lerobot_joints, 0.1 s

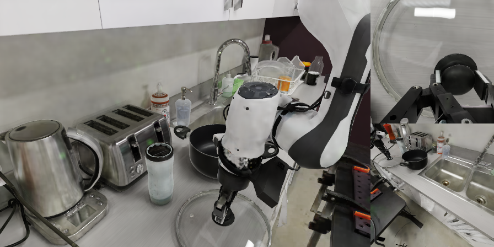R joints 25 33 -2 -139 -32 176 54, 425 223 238, 9 -1 -100, -2 100 -1, 45. Camera 296 624 703, 47 -75 -46, -84 -54 2
{"j1.pos": 25.1, "j2.pos": 32.6, "j3.pos": -1.5, "j4.pos": -138.5, "j5.pos": -31.9, "j6.pos": 175.7, "j7.pos": 54.3, "grip.pos": 52}

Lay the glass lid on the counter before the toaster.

{"j1.pos": 29.5, "j2.pos": 35.7, "j3.pos": -5.5, "j4.pos": -135.7, "j5.pos": -32.9, "j6.pos": 178.8, "j7.pos": 56.5, "grip.pos": 7}
